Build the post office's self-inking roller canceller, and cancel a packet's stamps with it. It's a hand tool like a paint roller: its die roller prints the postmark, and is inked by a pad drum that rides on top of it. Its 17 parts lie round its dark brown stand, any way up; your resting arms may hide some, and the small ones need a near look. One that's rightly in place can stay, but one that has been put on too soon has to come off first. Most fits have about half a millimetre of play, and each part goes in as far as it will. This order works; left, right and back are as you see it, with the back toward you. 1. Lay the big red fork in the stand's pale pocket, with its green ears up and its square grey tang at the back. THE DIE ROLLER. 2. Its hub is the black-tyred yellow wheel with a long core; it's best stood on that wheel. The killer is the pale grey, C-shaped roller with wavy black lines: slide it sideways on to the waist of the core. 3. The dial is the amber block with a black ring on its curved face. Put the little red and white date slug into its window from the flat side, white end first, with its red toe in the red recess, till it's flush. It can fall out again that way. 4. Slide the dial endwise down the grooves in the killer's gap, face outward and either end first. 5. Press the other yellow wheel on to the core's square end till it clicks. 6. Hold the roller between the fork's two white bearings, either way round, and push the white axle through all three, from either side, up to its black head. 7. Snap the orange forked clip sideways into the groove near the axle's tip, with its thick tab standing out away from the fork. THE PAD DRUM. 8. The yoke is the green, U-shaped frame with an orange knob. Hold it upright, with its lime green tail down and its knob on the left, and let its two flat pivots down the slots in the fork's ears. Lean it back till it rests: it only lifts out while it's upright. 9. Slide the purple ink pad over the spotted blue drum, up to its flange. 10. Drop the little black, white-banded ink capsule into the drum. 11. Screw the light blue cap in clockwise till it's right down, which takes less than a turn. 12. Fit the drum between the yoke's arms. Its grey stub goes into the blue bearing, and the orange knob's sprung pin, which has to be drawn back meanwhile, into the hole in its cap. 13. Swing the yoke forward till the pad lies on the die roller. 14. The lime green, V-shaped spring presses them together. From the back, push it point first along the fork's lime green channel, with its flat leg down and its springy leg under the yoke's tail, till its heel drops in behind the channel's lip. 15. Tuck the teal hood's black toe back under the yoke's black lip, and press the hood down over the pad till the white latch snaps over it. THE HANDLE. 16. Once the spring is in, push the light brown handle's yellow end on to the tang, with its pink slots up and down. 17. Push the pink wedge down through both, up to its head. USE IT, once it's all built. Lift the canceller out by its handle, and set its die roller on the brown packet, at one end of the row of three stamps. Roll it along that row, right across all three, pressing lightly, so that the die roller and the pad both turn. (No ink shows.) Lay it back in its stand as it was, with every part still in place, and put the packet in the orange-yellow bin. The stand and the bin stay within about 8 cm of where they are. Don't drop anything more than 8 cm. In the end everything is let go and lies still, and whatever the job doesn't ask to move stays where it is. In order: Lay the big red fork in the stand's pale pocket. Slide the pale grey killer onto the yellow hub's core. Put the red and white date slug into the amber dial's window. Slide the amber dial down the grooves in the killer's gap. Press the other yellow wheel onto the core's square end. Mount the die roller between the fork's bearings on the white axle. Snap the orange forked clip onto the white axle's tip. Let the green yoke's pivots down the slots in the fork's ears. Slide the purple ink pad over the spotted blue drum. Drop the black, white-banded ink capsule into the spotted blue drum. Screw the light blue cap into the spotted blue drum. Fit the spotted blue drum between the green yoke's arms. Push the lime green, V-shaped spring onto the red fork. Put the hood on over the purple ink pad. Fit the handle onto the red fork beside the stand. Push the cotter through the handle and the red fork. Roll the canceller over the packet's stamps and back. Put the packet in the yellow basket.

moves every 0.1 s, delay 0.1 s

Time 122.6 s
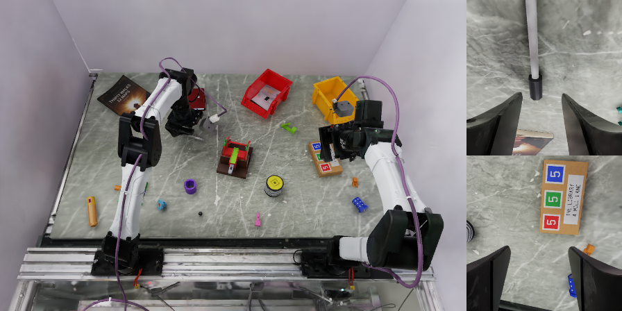C559 R583703376485583554596500526071 L459734415507600494467497406049

L499507509504500500500
L499504508504500500500
L498504508504500500500
L497507507503500500500
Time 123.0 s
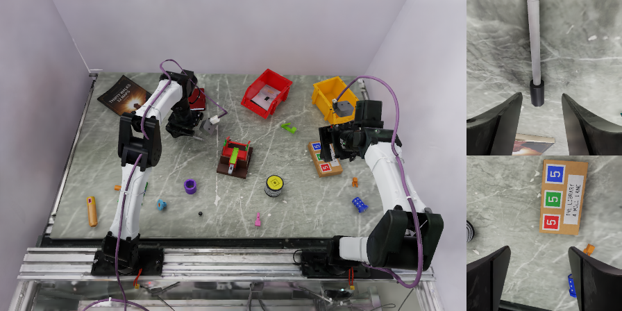C559 R583703376485583554596500526071 L459736415507600495467498406049

L497507507503500500500
L497505507503500500500
L497504506503500500500
L497502506
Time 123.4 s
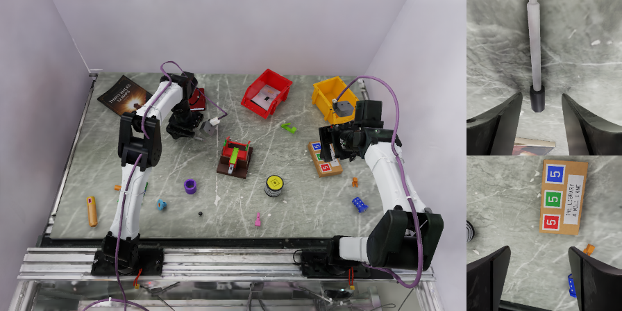C559 R583703376485583554596500526071 L459738415507600496467498406049

L497501506
L498499506
L498499506
L498499505
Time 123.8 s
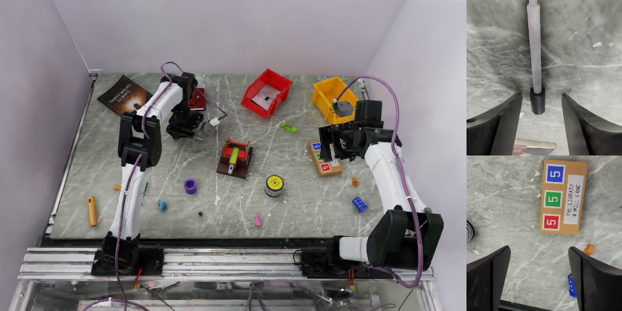C559 R583703376485583554596500526071 L459738416508600496467499406049

L498499503
L498499502
L498498501
L498498501
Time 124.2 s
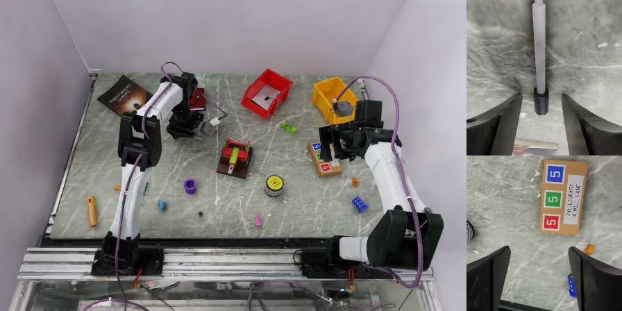C559 R583703376485583554596500526071 L459738417507600498466500406049

L498498501
L498498501
L498499501
L499499501
L499499500
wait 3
L499499500500499500460
L500499500500500500460
L501499500500500500462
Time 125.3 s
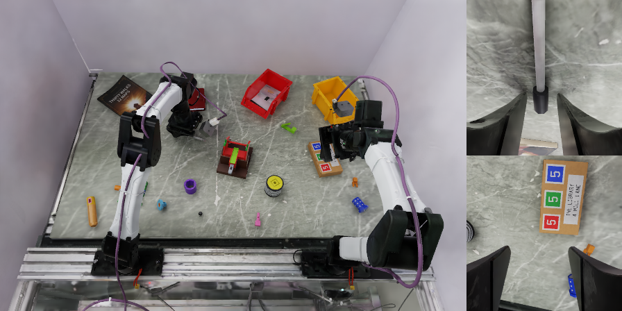C559 R583703376485583554596500526071 L458738417507600498467500406015

L503499500500500499485
L503499500500500500485
L503499500500500500485
L503499500
L503499500
L502499500
hold
L501489500
L501479500
L501474492500493499490
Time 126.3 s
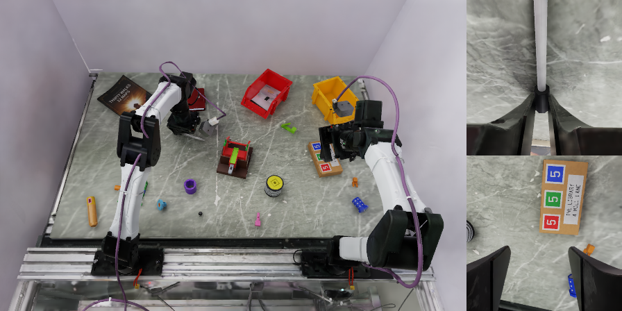C559 R583703376485583554596500526071 L458737417507600498467501406015

L500474484499486499490
L500484473498479499490
L500488467498474499490
L502497471499476498490
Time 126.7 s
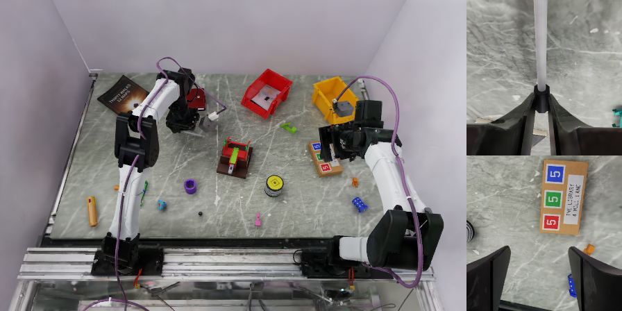C559 R583703376485583554596500526071 L456732412507600497481499402015

L505503481502478498490
L508505492503485498490
L509508497503490498490
L509508501503495498490
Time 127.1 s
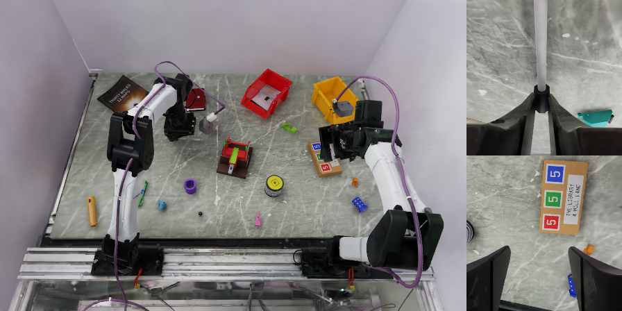C559 R583703376485583554596500526071 L456733406507600498498498400015

L507509500502497498490
L507506500
L507505500
L507507499
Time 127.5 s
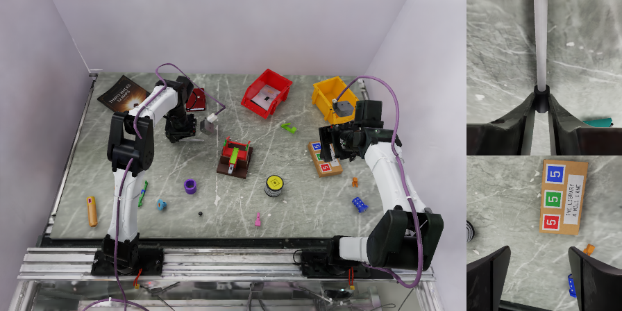C559 R583703376485583554596500526071 L456735406507600499500499400015

L506510498
L506512497
L506508498
L506506499
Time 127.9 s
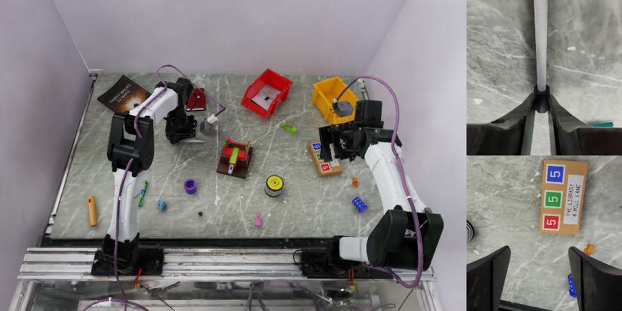C559 R583703376485583554596500526071 L456737406507600499500499400015

L506504499501499499519
L506504498500499499519
L506504497500500499518
L506504497
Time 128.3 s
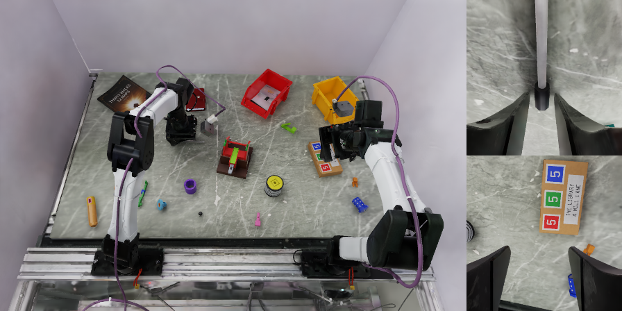C559 R583703376485583554596500526071 L456737407508600500501500400033

L505503497
L505501498
L503500499
L503500499
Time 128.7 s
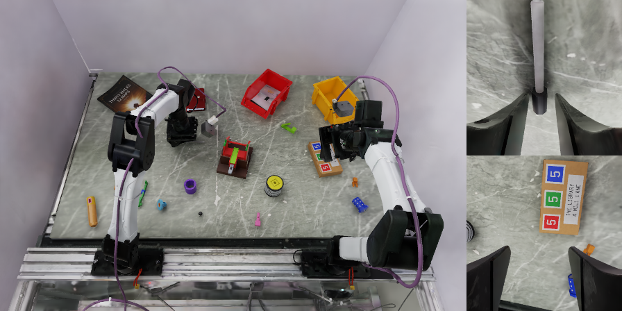C559 R583703376485583554596500526071 L457738406507600500501500400033

L503500499
L502500499
L502500499
hold
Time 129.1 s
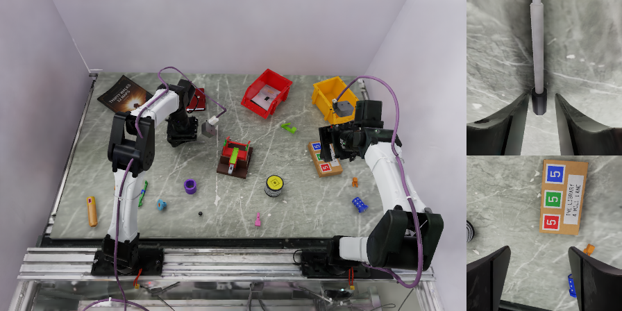C559 R583703376485583554596500526071 L457738406508600500500500400033

hold
L502491499
L503481499
L504472500
L504463502
L505452502502499499500
L505446499501499498500
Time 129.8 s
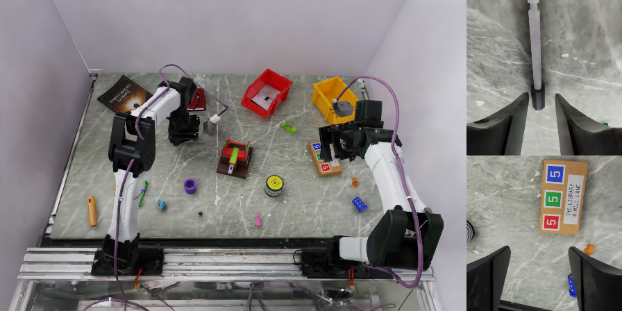C559 R583703376485583554596500526071 L459733406509600500500500400033

L515440488501498494540
L525435479501498490540
L531442472501497487540
L535450471501497485513
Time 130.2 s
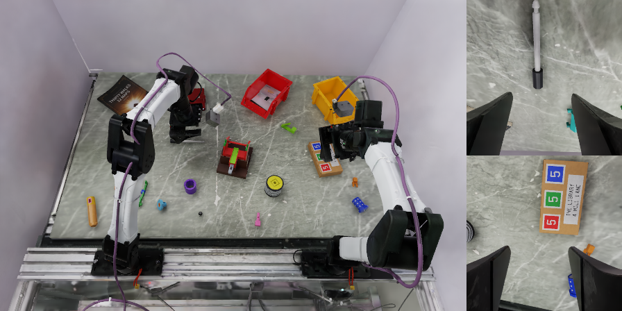C559 R583703376485583554596500526071 L466718402517599501501501400076

L534460473501497485508
L523476479499497489500
L523486479498497489500
L527489479498496488500
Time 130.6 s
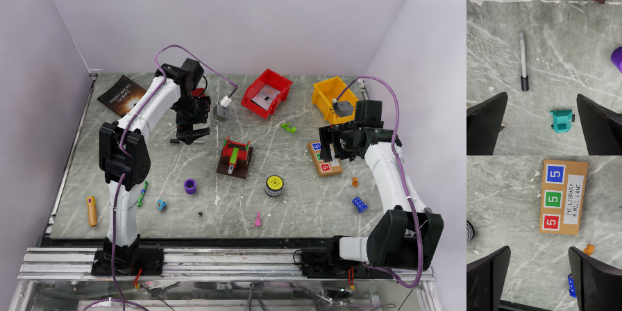C559 R583703376485583554596500526071 L475707395530595503502502400083

L533488476500496485500
L529485484502497487500
L533483487504497485500
L535484489505496484500
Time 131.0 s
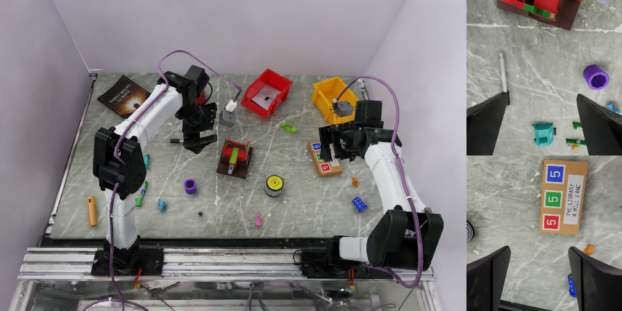C559 R583703376485583554596500526071 L483705386540592501504500400083

L539490484503496482500
L532491489503496485500
L536489491504496484500
L538489493505496483500
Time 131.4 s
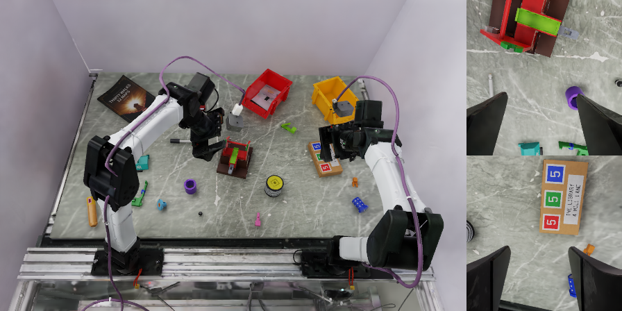C559 R583703376485583554596500526071 L492704378551586503506499400083

L542492488505496482500
L536491492504497484500
L537491494505496483500
L539492496505495482500
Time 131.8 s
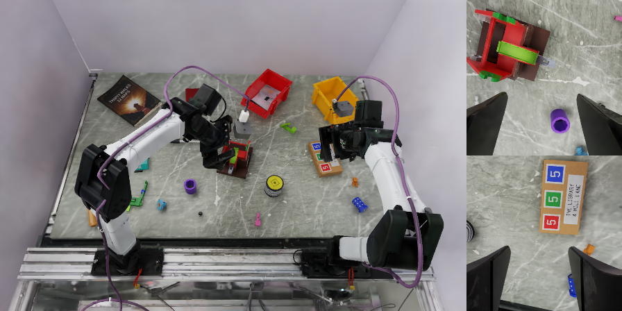C559 R583703376485583554596500526071 L502704371561579504508499400083

L544496491505495481500
L538493495505496484500
L540493498506496482500
L541495500506495482500
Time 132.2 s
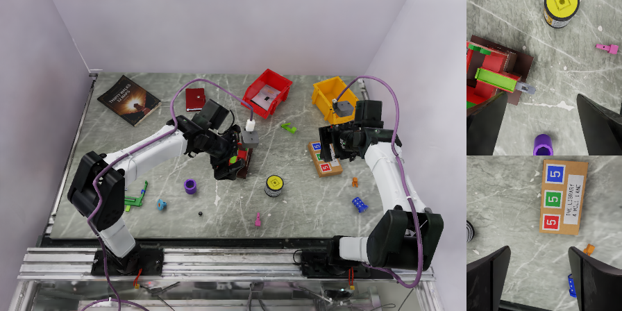C559 R583703376485583554596500526071 L511706364570571505510497401083

L545500496506495480500
L539496499506496484500
L539498504507495484500
L539500508508494484500
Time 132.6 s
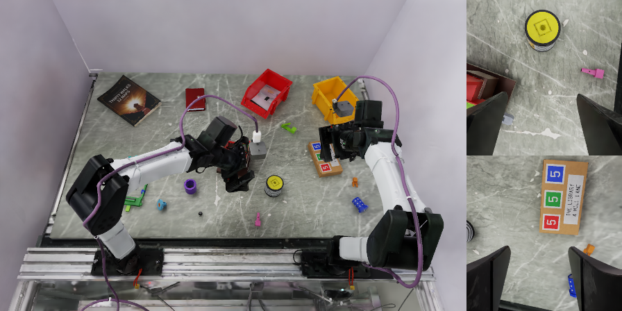C559 R583703376485583554596500526071 L521711357578563505510495401083

L535504509508494485500
L531512511507494488500
L528516517506493491500
L525521521505493493500
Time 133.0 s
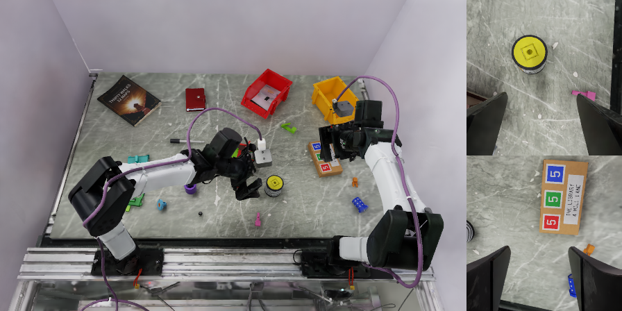C559 R583703376485583554596500526071 L529714354584553507510496401083

L522524521505494496500
L520520520505494497500
L518515520505495497500
L517512520505495497500
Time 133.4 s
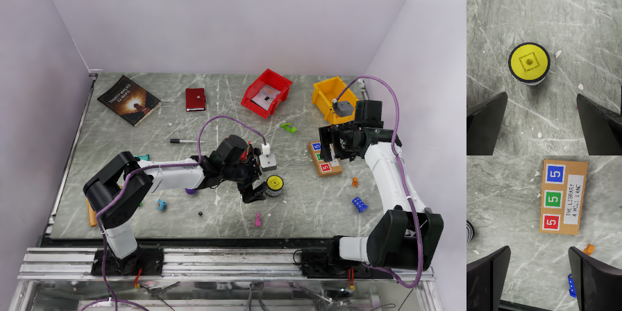C559 R583703376485583554596500526071 L533720354585552508512496401083

L513508519505495498500
L512507519505495498500
L512506518505495498500
L513507519505495498500
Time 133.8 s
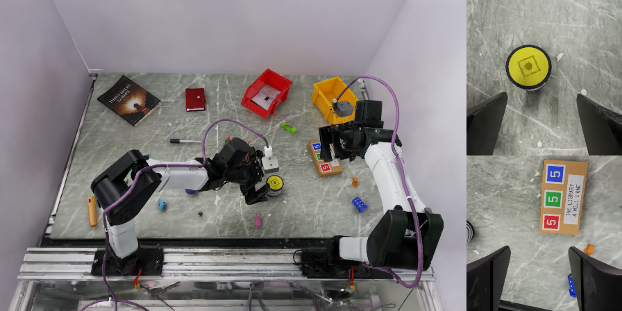C559 R583703376485583554596500526071 L535723355585552508512496401083

L514508519505495498500
L514508519505495499500
L513504519505495498500
L511500519505495498500
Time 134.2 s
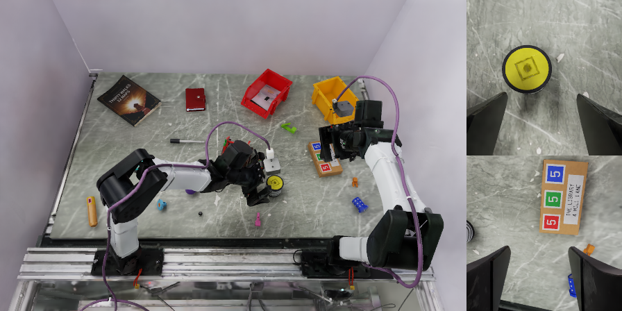C559 R583703376485583554596500526071 L536727354585553508512495401083

L511496520506495497500
L510496520506495497500
L510496520506496497500
L510496519505496497500
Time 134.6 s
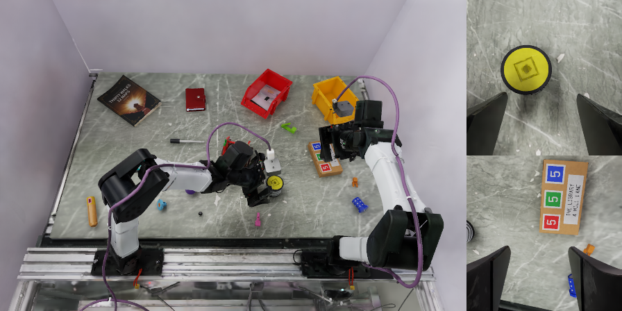C559 R583703376485583554596500526071 L537727355585552509513496401083

L509496518505496498500
L507494514504497498500
L504494510503498498500
L501496505
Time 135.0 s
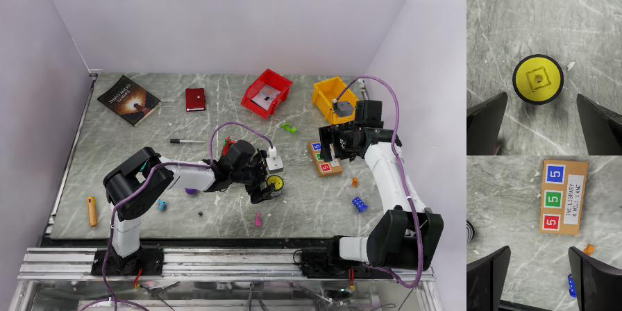C559 R583703376485583554596500526071 L539726359586550513516500401083

L499500502
L498502500
L498502500
L498502500
L498502499
L499502499
L499502498
L499502499
L499502499
L499502499
L503507499
L506512500
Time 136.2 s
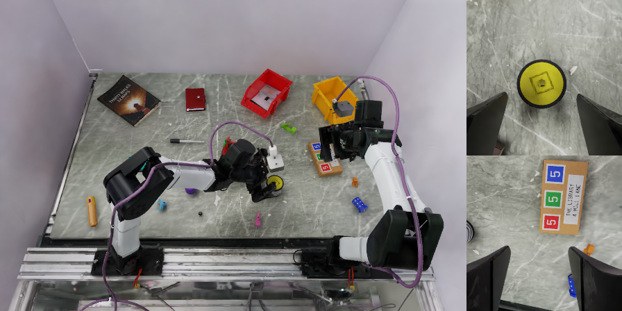C559 R583703376485583554596500526071 L539726359586550514516500401083

L507511500
L509508502
L511501504
L514497504502500497500
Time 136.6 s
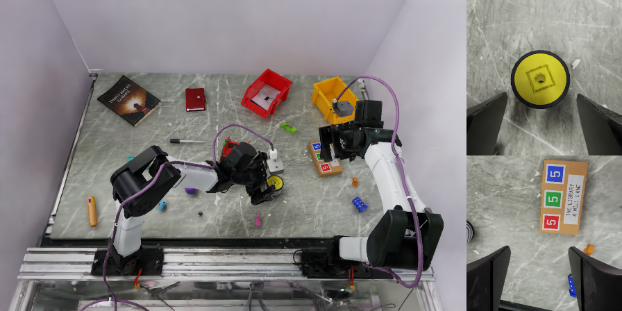C559 R583703376485583554596500526071 L540732359584553513516498401083

L512496503502500497500
L511498501502500498500
L511499500
L512501500
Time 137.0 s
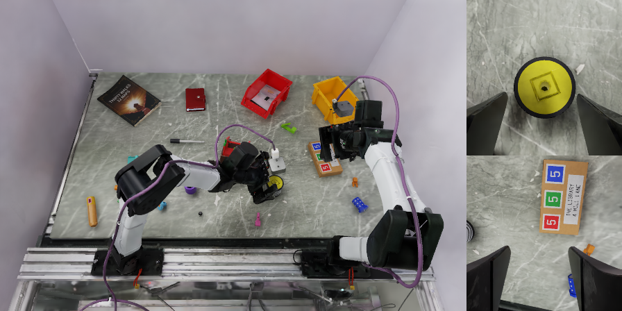C559 R583703376485583554596500526071 L541733360584552513516499401083

L512500500
L510497500
L508494500502500497500
L508493500502500497500
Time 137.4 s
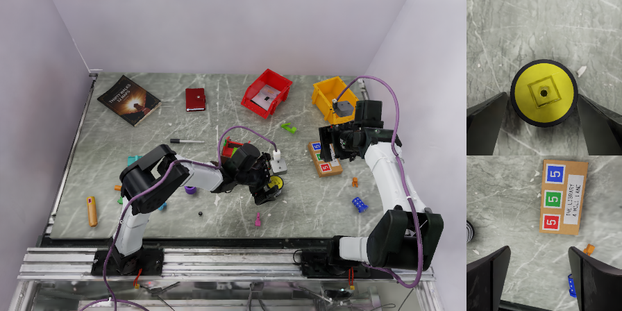C559 R583703376485583554596500526071 L542734360584552513515499401083

L507493499502500497500
L506494499
L505495499
L504497499
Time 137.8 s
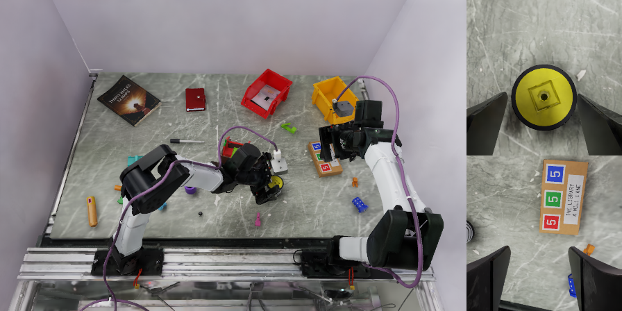C559 R583703376485583554596500526071 L544733360585550513515500401083

L502498500
hold
hold
hold
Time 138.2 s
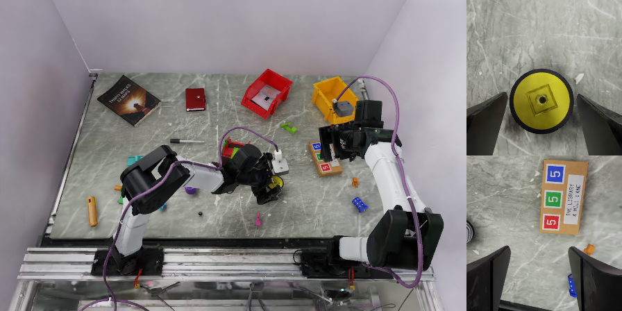C559 R583703376485583554596500526071 L544733360586550513515500401083

L500499500500499501460
L500499500500500501460
L500500500499500501460
L499501499499500501460
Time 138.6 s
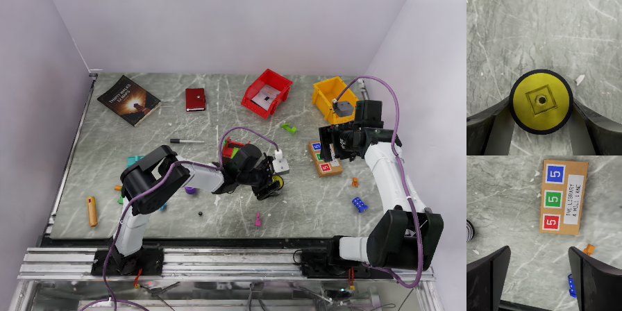C559 R583703376485583554596500526071 L544733360586550514516500401055

L499500499499500500460
L499500499499500500460
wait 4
R492487500500500503500 L499491500
R485474500501500506500 L499482500
R472454500503501511500 L498469501500500498490
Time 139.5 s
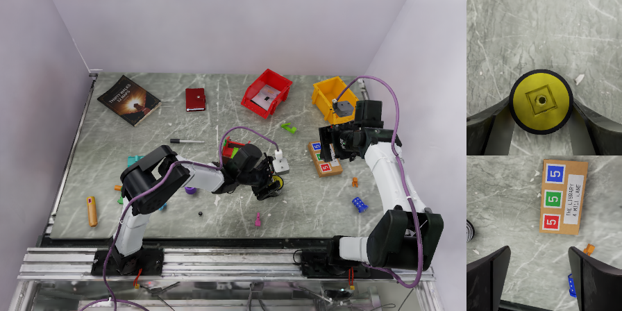C559 R583702376485583554597500526071 L544733360585551514516499401055

R462439501504501515500 L496456502501499496490
R453432498504501518500 L492436507502497490490
R451431494503502520500 L490420514504494484490
R450434492501502521500 L486411519504492479490
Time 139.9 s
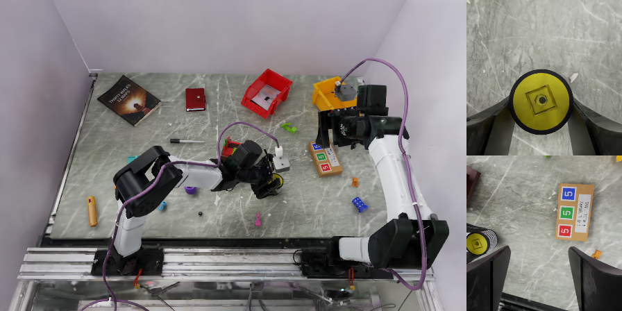C559 R573682379476575562596510526071 L543723360586548515518498402055

R450436492499502521500 L480412522504491476490
R450437493499502521500 L477419521503490475490
R450439495498503521500 L476425518502491474490
R450440495499503521500 L477428517502491474490
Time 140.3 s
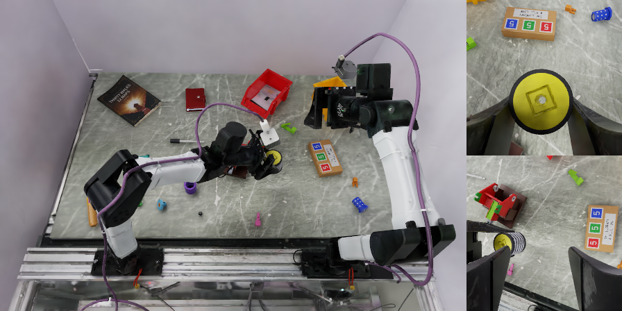C559 R559661379463566566593525527071 L538699368592529527529496404055

R450440496499503521500 L477426518503491473490
R449440497499503521500 L476423518504490472490
R449441499500504521500 L475422518505490471490
R452449502499504519500 L473423518505490471490
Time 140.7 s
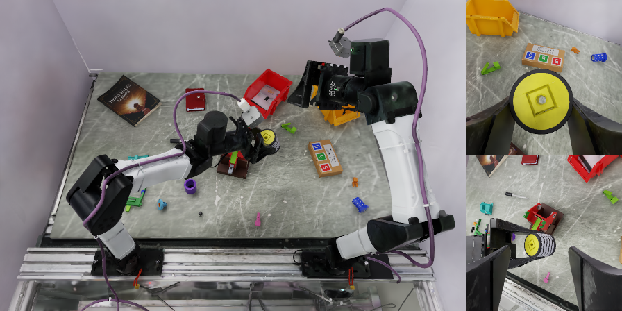C559 R543641380451555568586542529071 L534680375593507536537489408055

R455457504499505517500 L472424519505489471490
R465472507498505512500 L472430518505489473490
R473484509498505509500 L474434517505489475490
R480492508498505506500 L475439515505489477490
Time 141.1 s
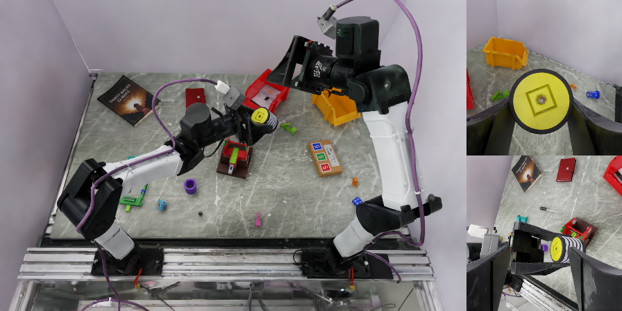C559 R529631383444547568580553529071 L529663380589487544541481411055

R486497508499505504500 L477443513505490479490
R487497507501504503500 L478445512506491481490
R490498507502503503500 L478446510507491483490
R490498508503503503500 L479448509507492485490
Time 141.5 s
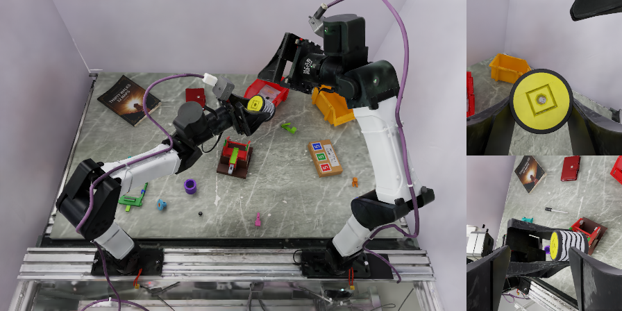C559 R526632384445548568579555525071 L526656384584477549544474414055

R492499508503502502500 L481454506507493487490
R494496505503502502500 L482457505507494488490
R496492503504501502500 L483459504507494489490
R496492502503501502500 L483460504507494489490
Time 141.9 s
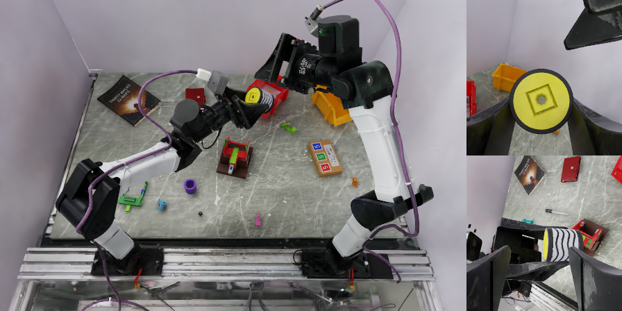C559 R525633385445548569580555525071 L525652385581472552544471415055

R496493502503501502500 L483460504507494489490
R497494502503501502500 L482461504507494490490
R497494501503501502500 L482462504507494490490
R498496501 L484465503507494491490
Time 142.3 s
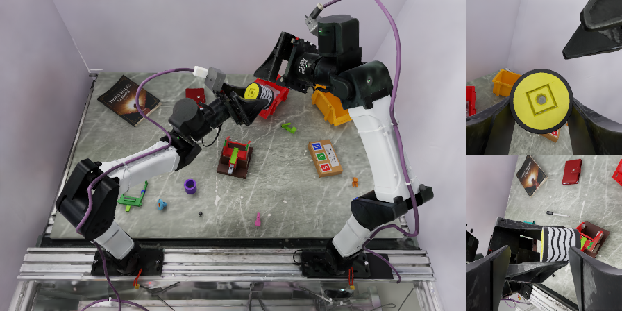C559 R524633386445546569579556525071 L524648386579469553545470416055

R500496499 L485468502507495492490
R501495498 L486470501507495493490
R502496497 L486472500507496494490
R502497497 L486472500506496494490
